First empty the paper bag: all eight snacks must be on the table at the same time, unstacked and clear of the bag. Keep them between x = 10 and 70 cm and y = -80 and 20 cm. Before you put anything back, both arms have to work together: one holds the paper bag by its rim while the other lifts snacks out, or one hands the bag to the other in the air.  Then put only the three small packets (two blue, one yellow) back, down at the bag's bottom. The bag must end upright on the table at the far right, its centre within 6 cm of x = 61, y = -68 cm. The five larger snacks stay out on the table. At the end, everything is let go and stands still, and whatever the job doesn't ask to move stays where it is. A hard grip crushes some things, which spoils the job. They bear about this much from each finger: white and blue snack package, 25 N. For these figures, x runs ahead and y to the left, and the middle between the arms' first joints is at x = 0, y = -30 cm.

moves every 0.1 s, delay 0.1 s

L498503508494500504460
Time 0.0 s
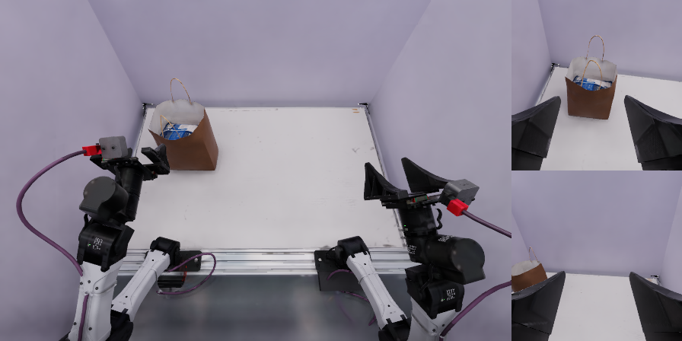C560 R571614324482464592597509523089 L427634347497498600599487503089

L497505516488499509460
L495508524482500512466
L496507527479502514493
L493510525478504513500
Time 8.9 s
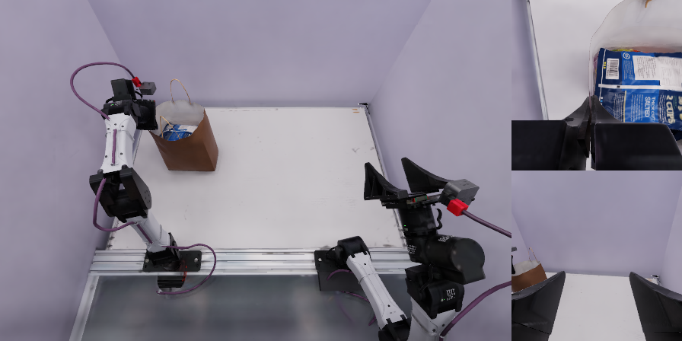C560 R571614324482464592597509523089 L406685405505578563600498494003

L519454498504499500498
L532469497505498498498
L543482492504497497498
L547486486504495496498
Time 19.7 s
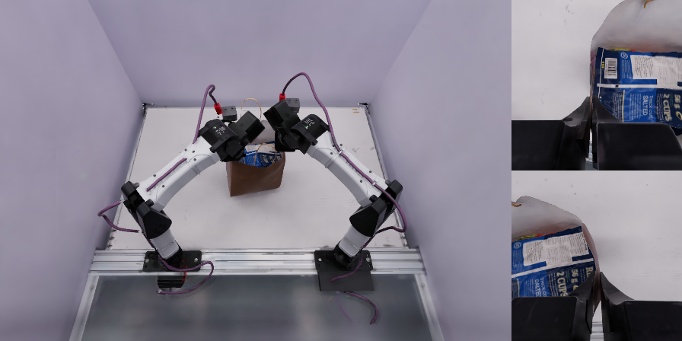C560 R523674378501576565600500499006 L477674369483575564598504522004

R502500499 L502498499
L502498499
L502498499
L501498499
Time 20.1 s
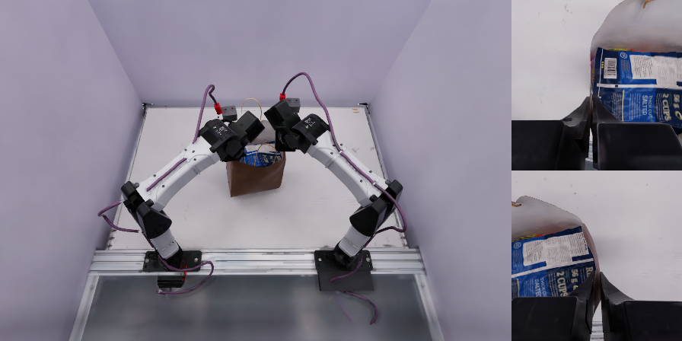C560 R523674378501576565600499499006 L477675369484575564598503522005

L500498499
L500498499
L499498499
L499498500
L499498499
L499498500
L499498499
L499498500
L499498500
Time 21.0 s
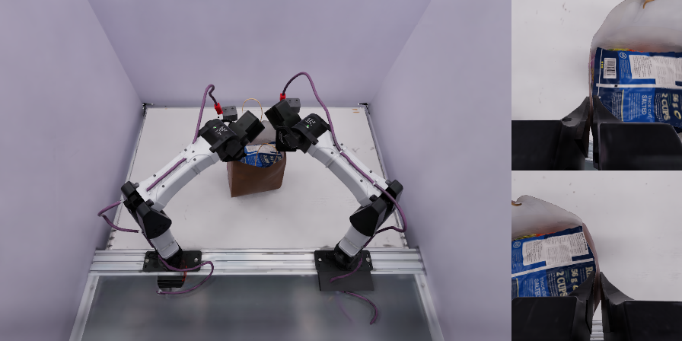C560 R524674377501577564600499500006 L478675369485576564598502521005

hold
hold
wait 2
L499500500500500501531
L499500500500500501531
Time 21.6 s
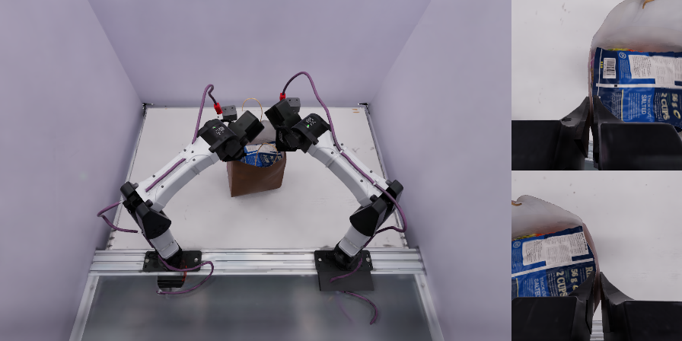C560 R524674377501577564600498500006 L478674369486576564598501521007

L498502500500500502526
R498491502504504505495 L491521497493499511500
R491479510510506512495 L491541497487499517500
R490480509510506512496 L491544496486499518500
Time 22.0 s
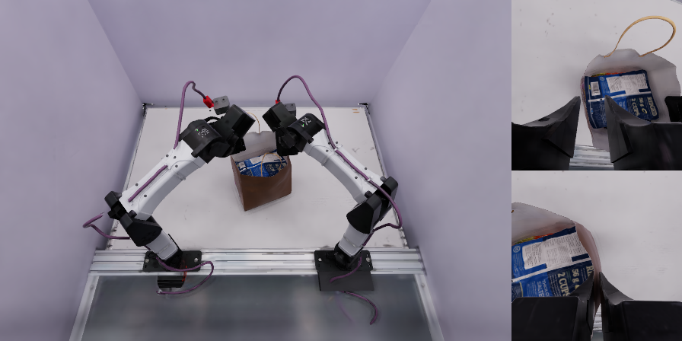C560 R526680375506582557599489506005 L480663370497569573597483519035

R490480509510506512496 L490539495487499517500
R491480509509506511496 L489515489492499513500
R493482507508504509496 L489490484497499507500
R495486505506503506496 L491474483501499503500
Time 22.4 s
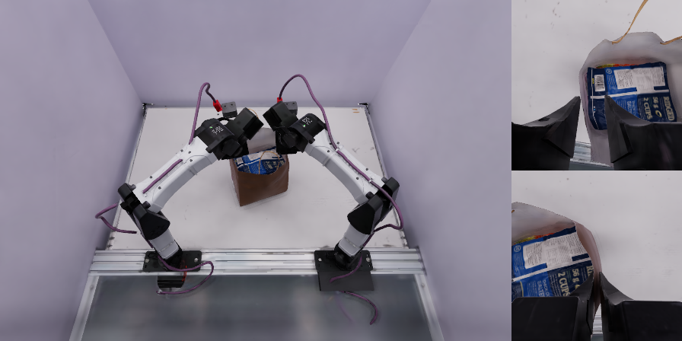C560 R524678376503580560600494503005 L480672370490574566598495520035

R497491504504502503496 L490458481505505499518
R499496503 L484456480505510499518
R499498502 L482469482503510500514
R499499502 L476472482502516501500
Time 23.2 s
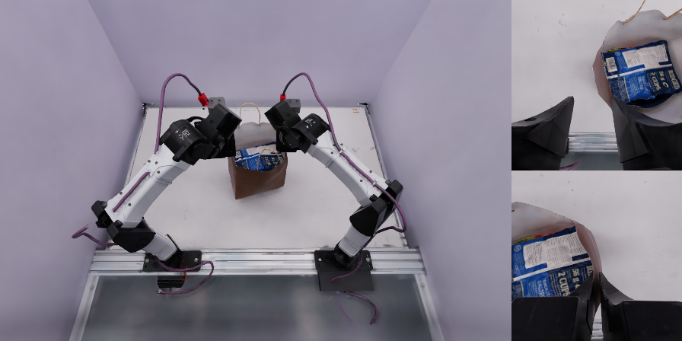C560 R523675376502577564600498499005 L471658362502571570600495502053

R504508461497507498495 L489494491499527501500
R510511456495509497495 L490496491499529502500
R514512466496509495495 L492498492498524502500
R514513462496510494495 L488493490500525501500
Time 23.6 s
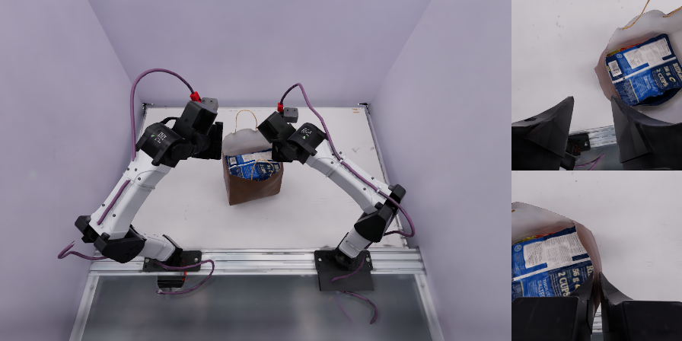C560 R520674366503577564600500496005 L464657361514573566598497482053

R515514459496512493495 L488492488500528500500
R516512467497511493495 L491493489500524499500
R517513464497511493495 L487493488500525500500
R519513463496512492495 L488494485499529500500
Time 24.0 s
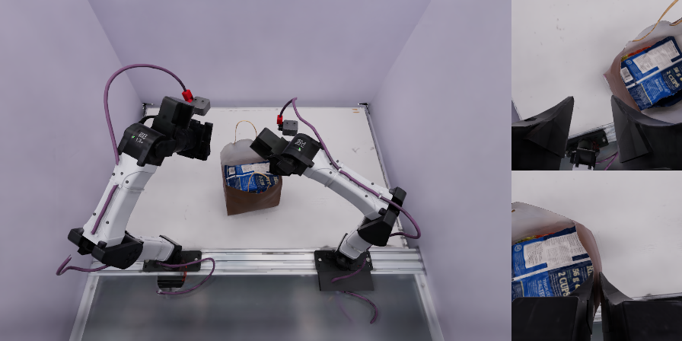C560 R519676356507579562600499490005 L458655361523574563594499467053

R520515468498511491495 L484496483498533501500
R520516473498509491495 L479494482498535501500
R521519484498507491495 L491491481500530500500
R523520492499506491495 L503490483501524498500
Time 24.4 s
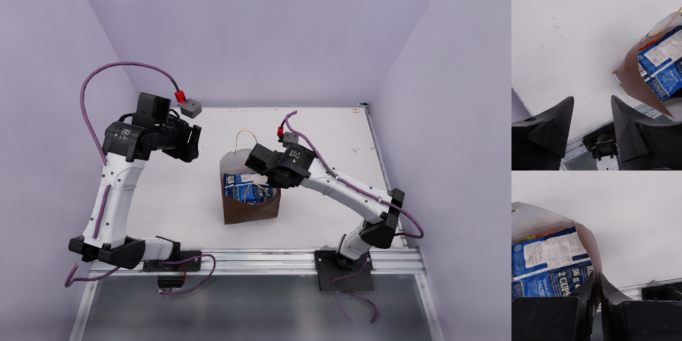C560 R519679347510580559599499484005 L449656359533577555586500449053

R521516497500505491495 L512494487500517497500
R519513499500504491495 L512496489499512497500
R517513500500503490531 L510495492499508496500
R516513500500502489531 L509494493500507496500
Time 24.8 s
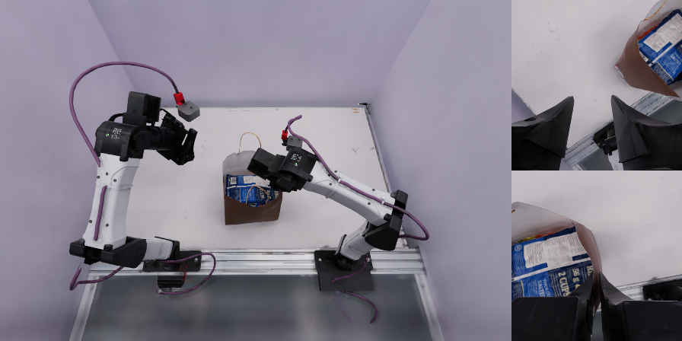C560 R520680345511580559598501480007 L449655357539577551579501439053

R518514499499501488527 L508494495500505496500
R527519494495499480500 L505496496500503497500
R527524492493498478500 L503498498
R525522491492498480500
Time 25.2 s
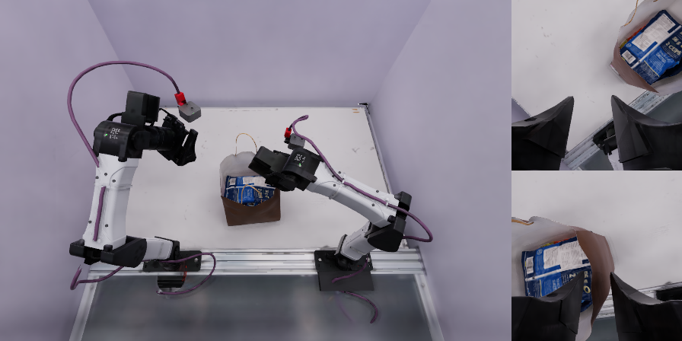C560 R519678348507577563597510477035 L451653356544575549576498435053

R521519491493498482500
R517500489496490488500
R514481488500482493500
R509465488504476498500
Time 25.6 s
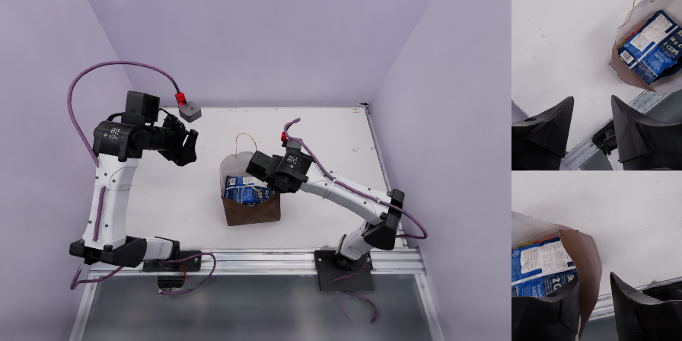C560 R522682347515578561598497480035 L451653356544575549576498435053

R507456487506472503500
R507456489505470503500
R504461493503469502500
R499471495500468500500
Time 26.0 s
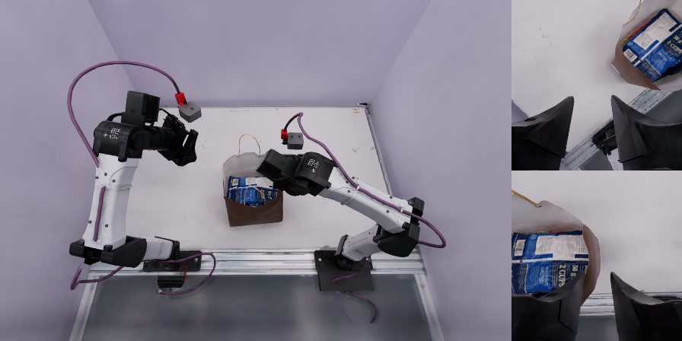C560 R523672345499574567600499503036 L451653356544575549576498435053

R495477498498467499500
R489477502498467502500
R485473502499466505500
R483470501500465507500
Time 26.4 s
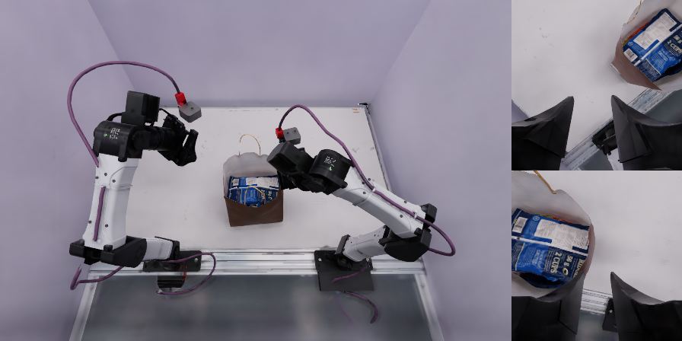C560 R524669345487576563595492529036 L451653356544575549576498435053

R482470499500464508500
R482472498500464509540
R481475496500464509540
R480477495500463509540
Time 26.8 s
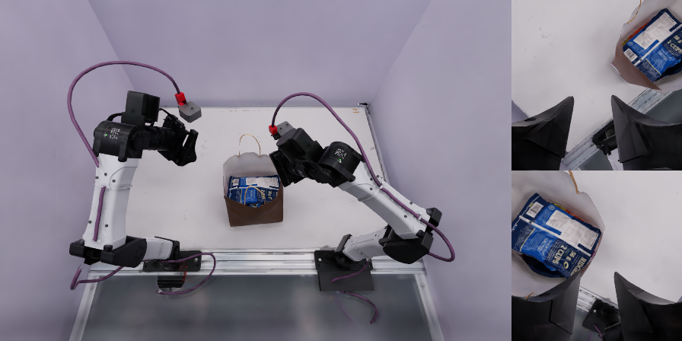C560 R522666347471579555584493554060 L451653356544575549576498435053

R480477494501463510515
R479477495501463510510
R479479495501463510500
R478480496501463509500
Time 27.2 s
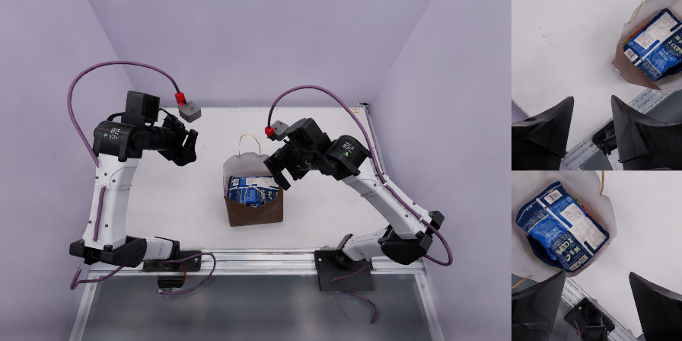C560 R520664347456579543566496575088 L451653356544575549576498435053

R478482495500463508500
R480484493500463508500
R482484491499463508500
R484484489499463508500
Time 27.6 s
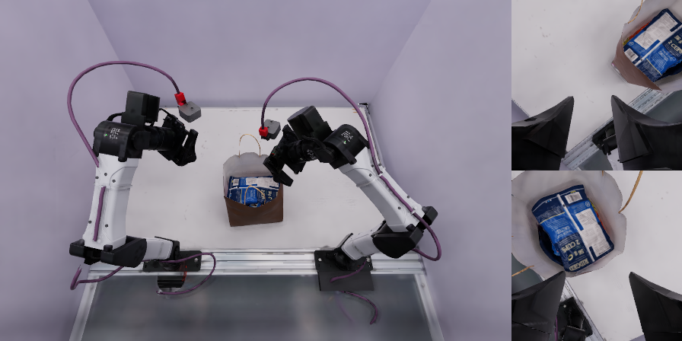C560 R516663348445579528542497591088 L451653356544575549576498435053

R484483489499463508500
R485484488498463508500
R486485487497463508500
R490486486497472508500
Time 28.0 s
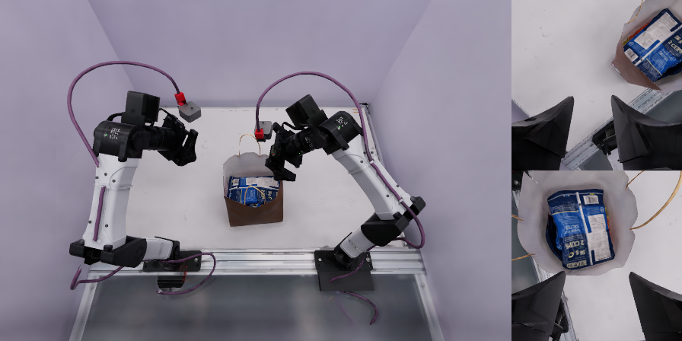C560 R513662349439579510513498599088 L451653356544575549576498435053

R493487485497480508500
R496488483497488508500
R495485486498492509500
R494484489498494509500
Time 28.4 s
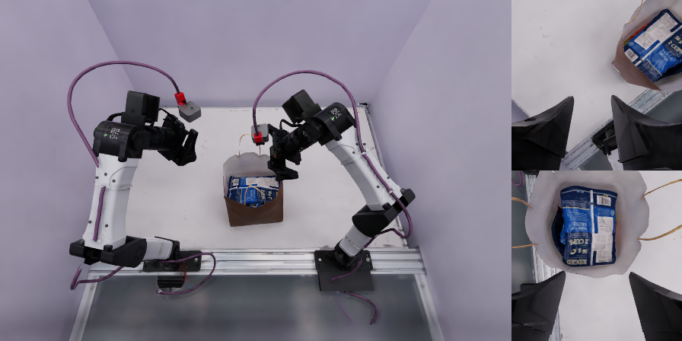C560 R513662348439580499497499600088 L451653356544575549576498435053

R494484490498495509500
R495485490498496508500
R495488492498497507500
R496492493497498505500
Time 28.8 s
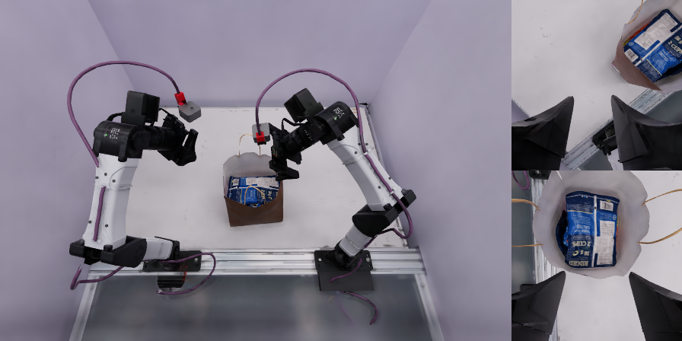C560 R512660347436577496494500600088 L451653356544575549576498435053

R498494495498499503500
R499496497
hold
hold
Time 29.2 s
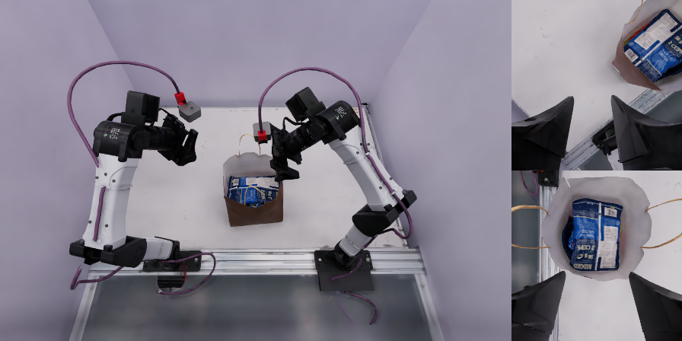C560 R511658346433574494492501600088 L451653356544575549576498435053

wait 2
R492513498498499495500
R482524496496497491500
R476533496495496488500
R470544497493496484500
R470548500493497482500
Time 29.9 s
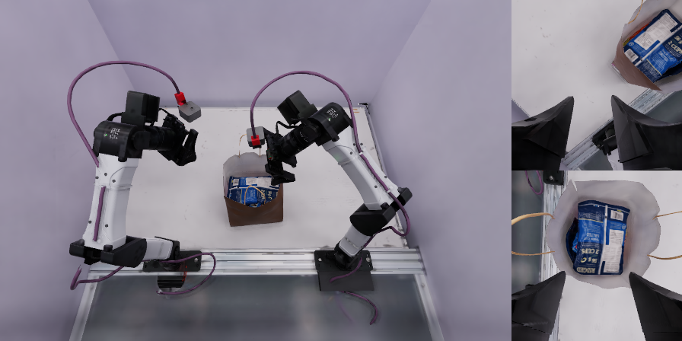C560 R507662343437577488487504599088 L451653356544575549576498435053

R472545501494498483500
R476544499497499483500
R480544495499500482500
R485546493502502481500
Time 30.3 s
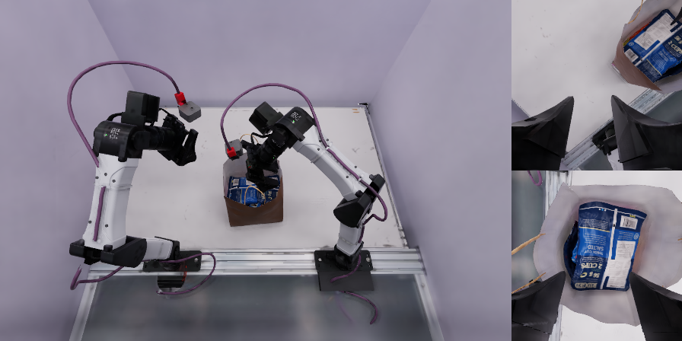C560 R498674342450584480483513598088 L451653356544575549576498435053

R488549493503503481500
R493549496504504484500
R495544498505505487500
R497539502506505490500
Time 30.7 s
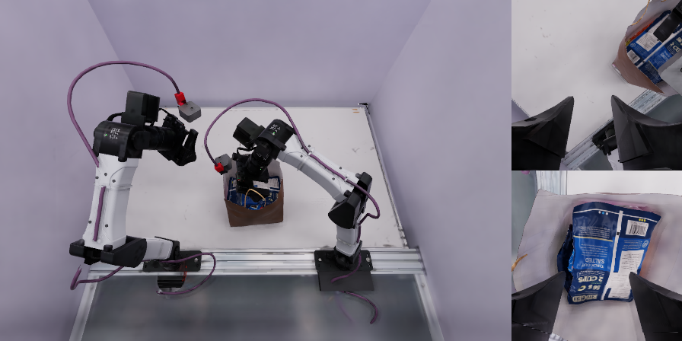C560 R495685339461590482485514598088 L451653356544575549576498435053

R497533502508505494500
R497521501507503496500
R498511500506502498500
R498503505505502499492
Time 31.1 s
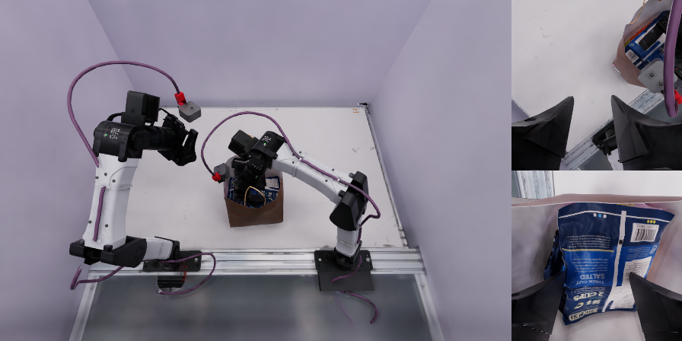C560 R495694339466593486489510599088 L451653356544575549576498435053

R500502508505502498492
R501498510505503498484
R501493513506503499484
R501488515508504499485
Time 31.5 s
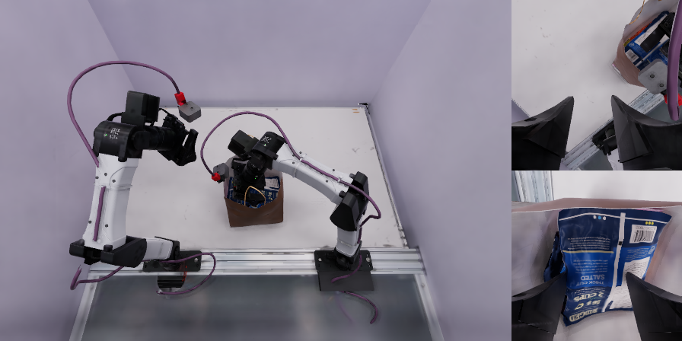C560 R494693339465593487489509599076 L451653356544575549576498435053

R502485516510504500492
R501483519513505500500
R501480522517507500500
R500475526521508501500
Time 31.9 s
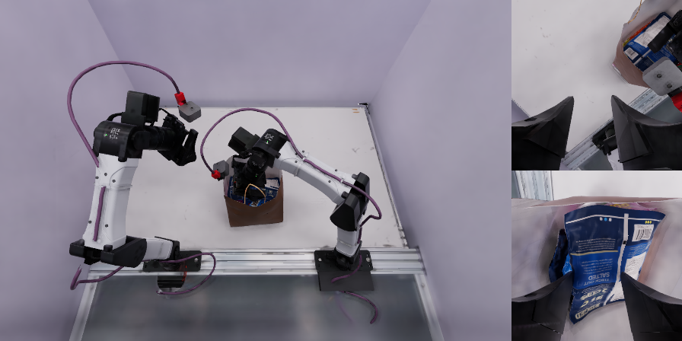C560 R495689340465593490490507599065 L451653356544575549576498435053

R500472529524510501500
R499476524520508502500
R498483520516506501500
R497489517512505501500
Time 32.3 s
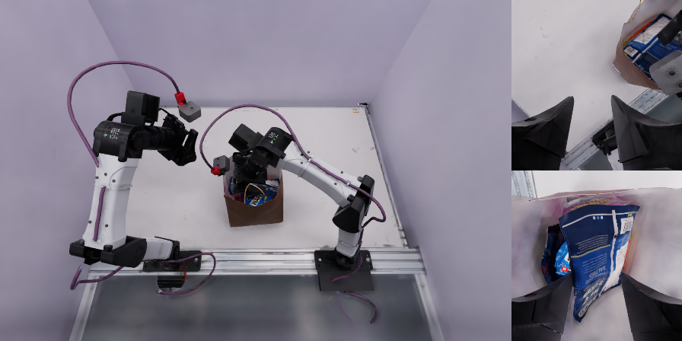C560 R495684344465594503495495600065 L451653356544575549576498435053

R496492515510504501500
R496494514509504501500
R495494512508503501500
R495494511508503502500
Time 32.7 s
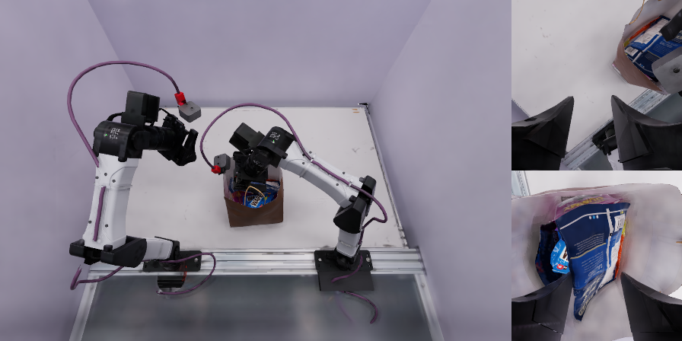C560 R496683345465594507497491600065 L451653356544575549576498435053

R495495510507502502500
R496497508505501502500
R497498505503501502500
hold
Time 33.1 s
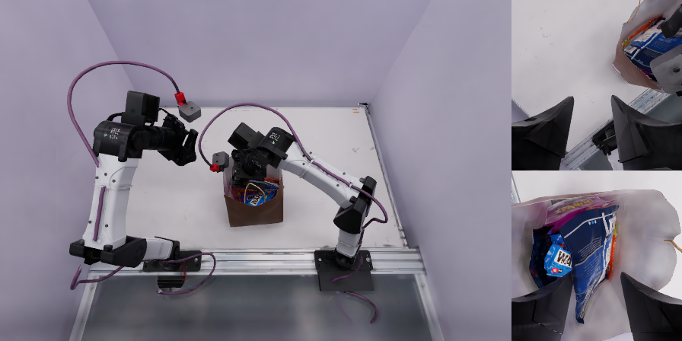C560 R495682348464592514499485599065 L451653356544575549576498435053

R502501498
R504502495497499499500
R505503493496499498500
R505504493496499498500
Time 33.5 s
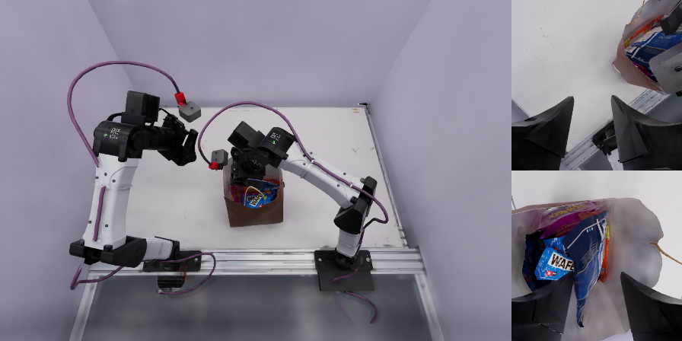C560 R493681350462591517500482598064 L451653356544575549576498435053

R505504494497499497500
R505504494497499497500
R505504495497499498500
R503503496497499498500
R502502497
